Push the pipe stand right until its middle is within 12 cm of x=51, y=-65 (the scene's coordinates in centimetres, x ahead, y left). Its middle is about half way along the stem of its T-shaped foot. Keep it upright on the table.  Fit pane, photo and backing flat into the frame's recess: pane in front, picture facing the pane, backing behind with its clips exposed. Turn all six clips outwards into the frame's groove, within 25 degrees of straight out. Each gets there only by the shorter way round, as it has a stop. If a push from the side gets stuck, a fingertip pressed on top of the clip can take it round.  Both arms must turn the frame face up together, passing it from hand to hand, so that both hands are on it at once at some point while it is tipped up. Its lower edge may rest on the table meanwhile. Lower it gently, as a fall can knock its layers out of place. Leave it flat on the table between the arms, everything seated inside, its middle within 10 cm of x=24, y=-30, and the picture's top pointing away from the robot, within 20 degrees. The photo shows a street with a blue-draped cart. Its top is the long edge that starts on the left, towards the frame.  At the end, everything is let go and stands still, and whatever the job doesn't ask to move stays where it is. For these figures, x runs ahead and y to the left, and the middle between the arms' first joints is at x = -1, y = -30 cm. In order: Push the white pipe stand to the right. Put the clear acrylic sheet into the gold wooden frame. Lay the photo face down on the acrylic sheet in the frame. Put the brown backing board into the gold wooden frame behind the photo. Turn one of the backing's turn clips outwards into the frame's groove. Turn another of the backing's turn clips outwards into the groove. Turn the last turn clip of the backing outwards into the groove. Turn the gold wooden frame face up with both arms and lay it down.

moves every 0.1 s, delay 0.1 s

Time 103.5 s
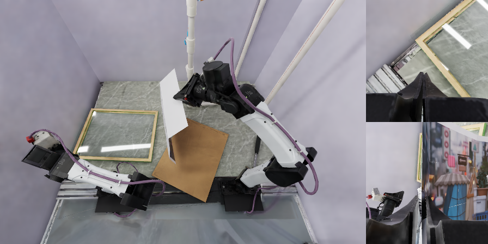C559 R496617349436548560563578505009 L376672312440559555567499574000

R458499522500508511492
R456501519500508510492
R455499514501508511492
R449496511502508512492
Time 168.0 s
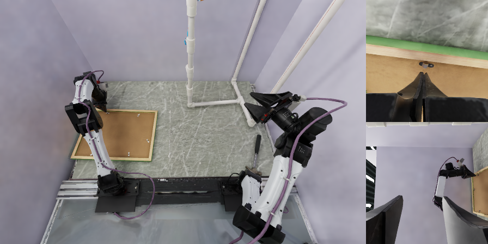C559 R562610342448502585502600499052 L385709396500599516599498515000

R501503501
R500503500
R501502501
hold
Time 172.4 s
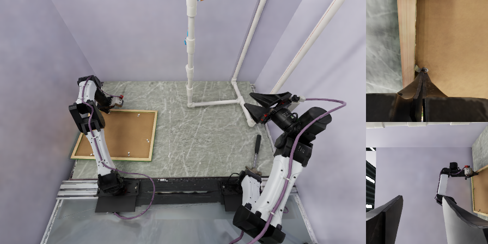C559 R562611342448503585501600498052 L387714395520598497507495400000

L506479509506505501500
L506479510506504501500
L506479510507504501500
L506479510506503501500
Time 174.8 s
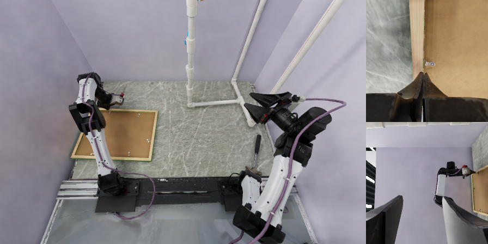C559 R562611342448503585501600498052 L389709398519598502502501400000

L503491500501492501500
L506484499501484503500
L510481498500477503500
L512479497500473505500
L515476498501472506500
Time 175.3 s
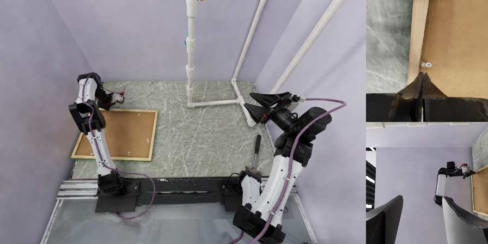C559 R562611342448503585501600498052 L389709397519598502517499401000

L516476498501471507500
L515477499502471507500
L514480499502470507500
L514482498501470506500
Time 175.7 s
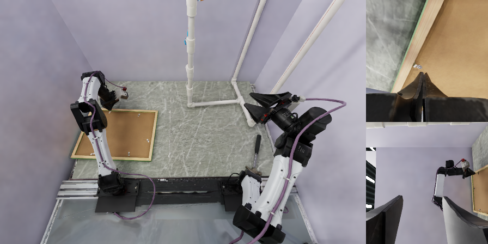C559 R562611342448503585501600498052 L394706395516599503538497408000

L514483498502469506500
L515483499502469506500
L516483499503469506500
L516482500504470506500
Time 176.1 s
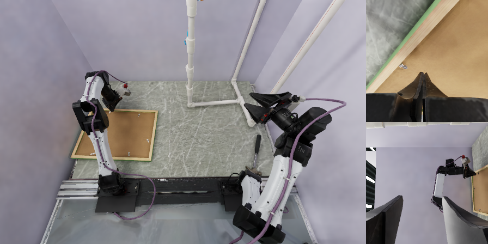C559 R562611342448503585501600498052 L399705393512599503566494425000

L517483500504470506500
L517484501504470506500
L517484502505469506500
L518486502505469506500
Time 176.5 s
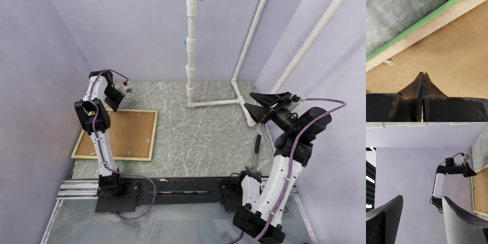C559 R562611342448503585501600498052 L404704392508600503584495446000

L518486501505469506500
L518486503506469506500
L518487504507469506500
L519487505507469505500
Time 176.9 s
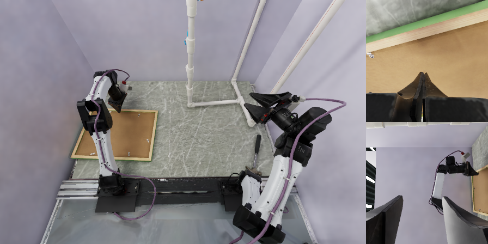C559 R562611342448503585501600498052 L410704390504600504596497472000

L519488505508469505500
L519488507508470505500
L518489506508470505500
L518489508509470505500
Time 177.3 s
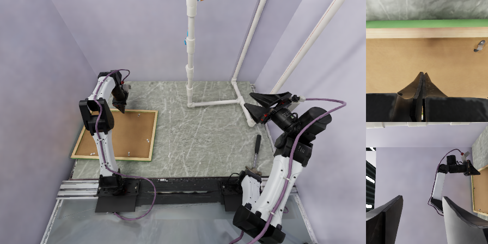C559 R562611342448503585501600498052 L417704390501600505600499500000

L518490507509469505500
L518490508509469505500
L518490510510469505500
L517492510510469505500
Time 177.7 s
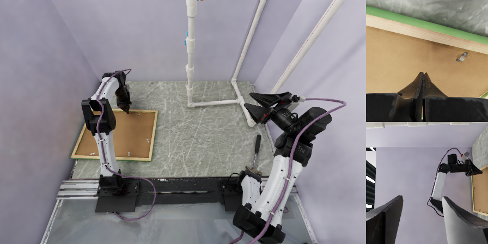C559 R562611342448503585501600498052 L423705390498600505596501527000

L517493510510469505500
L516494510510469506500
L516494511510469506500
L514495511510471506500
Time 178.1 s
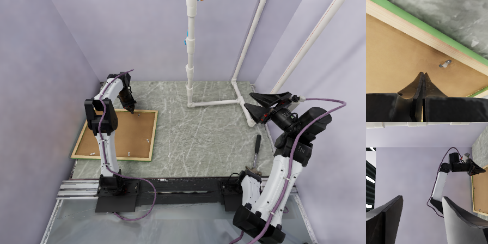C559 R562611342448503585501600498052 L428707391494600506585502553000

L511495510510474505500
L508496510509478505500
L504494509509484505500
L503493509508488505500
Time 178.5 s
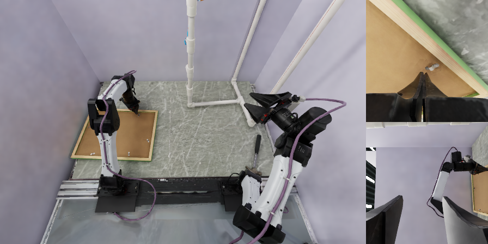C559 R562611342448503585501600498052 L433709392491599506570502572000

L502495507507491506500
L502497506506492506500
L502499505505493506500
L501498504505495505500
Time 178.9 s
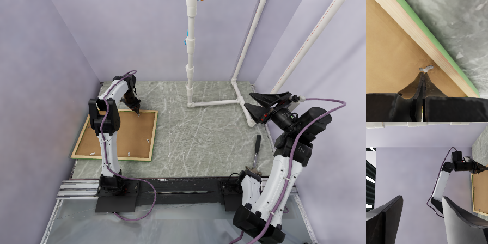C559 R562611342448503585501600498052 L434710393489599507562501578000

L499497504504497505500
L498497503504499505500
L498496503504500505500
L497496503504500505500
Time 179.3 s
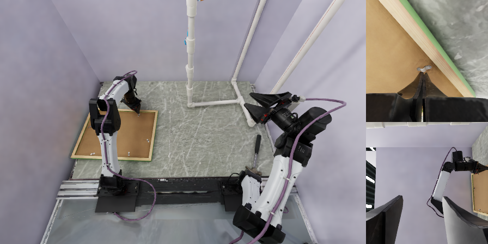C559 R562611342448503585501600498052 L435710393489599507559501581000

L497496503504501505500
L498495503504501505500
L499493504504501504500
L499491504504500502500
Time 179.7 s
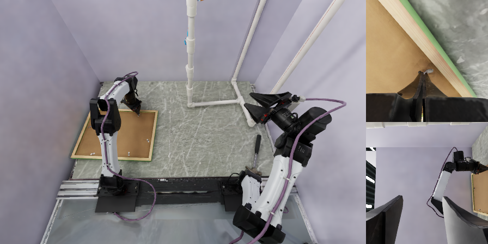C559 R562611342448503585501600498052 L434711393486599508559502581000

L499493503
L499497501
hold
L499503498
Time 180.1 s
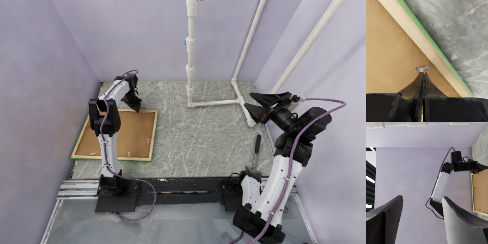C559 R562611342448503585501600498052 L434708395484598512559500580000

L499504498
L499503498
L500503498
L500503499
L500503499
L500503499
L501503499
L501503499
L501502499
L501502499
L501502499
L501502499
L500512497496501500500
L500521496494501501500
L500524495493501501500
L500522496494500501500
L498519495495504501500
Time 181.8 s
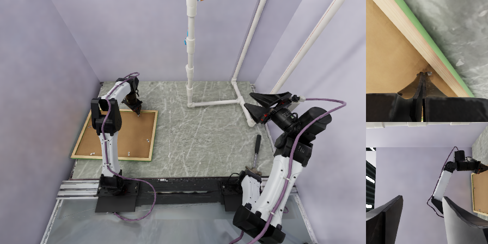C559 R562611342448503585501600498052 L434713394484598508559503580000

L497525491493508501500
L496532488490512501500
L496538484488515501500
L495538486488520501500
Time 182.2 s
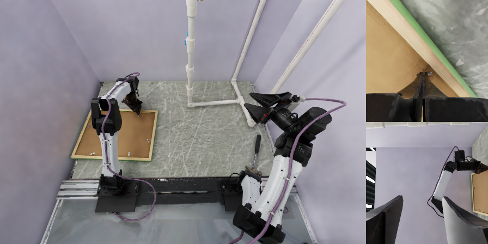C559 R562611342448503585501600498052 L434713394485599508563503577000

L495538488488525501500
L496538488488529500500
L496538488488531500500
L497538488489532500500
